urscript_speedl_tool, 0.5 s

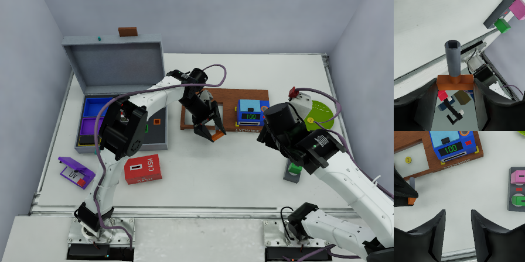R 214 736 403, 6 68 73, 93 22 -29, 34. L 71 855 468, 63 72 -30, 78 -57 27, 46. Camera 976, 0 87 49, 100 0 0

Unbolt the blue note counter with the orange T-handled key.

speedl(in_tool([-0.023, -0.132, 0.044, 0.15, 0.03, 0.11]), a=5) # right
rq_move(157) # right
speedl(in_tool([0.017, 0.021, -0.041, -0.13, -0.04, -0.44]), a=5) # left
rq_move(158) # left
